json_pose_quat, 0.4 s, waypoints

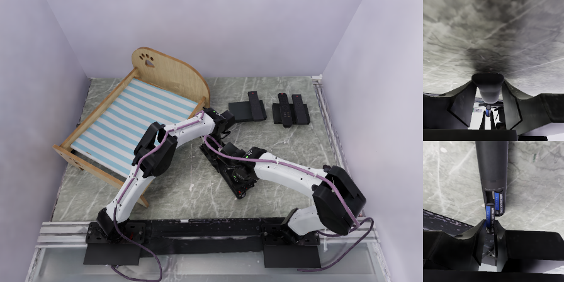R 147 -131 60, 15 8 -98, 48 -88 0, 13. L 262 -68 15, -20 -13 -97, 53 -85 1, 41. Camera -168 -15 958, 50 -1 -86, 1 -100 2
{"right": {"position": [0.147, -0.131, 0.060], "rotation": [0.022, -0.966, -0.244, -0.084], "gripper": 0.013}, "left": {"position": [0.262, -0.068, 0.015], "rotation": [0.036, 0.955, 0.272, -0.115], "gripper": 0.041}}

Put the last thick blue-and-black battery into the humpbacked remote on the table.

{"right": {"position": [0.147, -0.130, 0.052], "rotation": [0.023, -0.964, -0.250, -0.086], "gripper": 0.000}, "left": {"gripper": 0.000}}
